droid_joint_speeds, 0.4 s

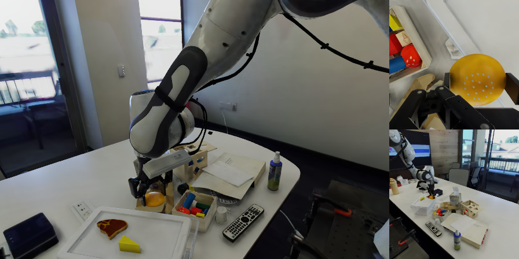R joints 23 42 -6 -105 10 148 19, 612 191 174, 0 2 -100, 16 99 2, 69. Camera 149 530 629, 60 -71 -37, -77 -63 -3

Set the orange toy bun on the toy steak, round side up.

[0.10, 0.20, 0.01, 0.39, -0.02, -0.20, 0.11, 0.66]
